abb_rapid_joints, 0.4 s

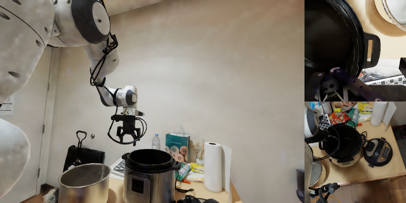R joints 7 16 2 -109 0 125 7, 607 104 280, -1 0 -100, -6 100 0, 83. Camera -31 -299 487, 92 38 8, 37 -93 4
MoveAbsJ [7.4,15.6,2.5,-108.7,-0.3,124.7,6.9], vmax, fine, tool0;
g_MoveTo 83.0;

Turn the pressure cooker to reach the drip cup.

MoveAbsJ [7.5,16.0,2.3,-108.8,-0.6,125.1,7.0], vmax, fine, tool0;
g_MoveTo 83.8;
